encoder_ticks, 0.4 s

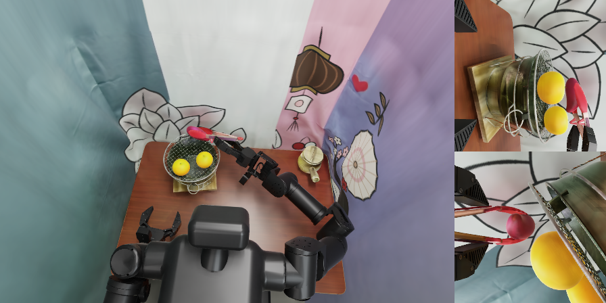R joints -37 -43 52 -100 94 -3 -12, 543 34 272, 53 84 13, -74 39 55, 53. L joints 72 7 11 -142 9 -9 -7, 262 239 128, 95 -13 -27, -14 -99 -1, 108. Camera -111 -27 1261, 51 2 -86, 7 -100 2
1630,1557,2640,905,3121,2012,1917,53,2862,2130,2171,429,2156,1943,1963,108

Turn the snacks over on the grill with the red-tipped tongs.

1643,1563,2575,815,2765,1927,2173,43,2862,2130,2171,429,2156,1943,1963,108
